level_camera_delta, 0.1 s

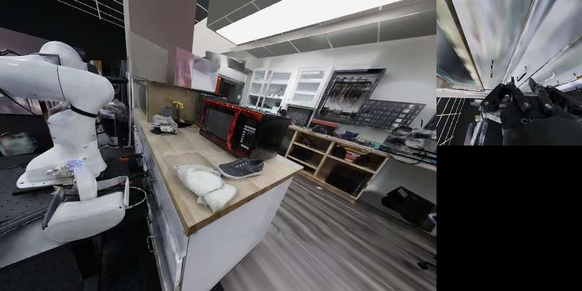R -742 524 1025, 25 16 95, 9 98 -19, 45. Camera 317, 7 36 93, 98 -19 0

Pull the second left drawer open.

R494539532508475527511
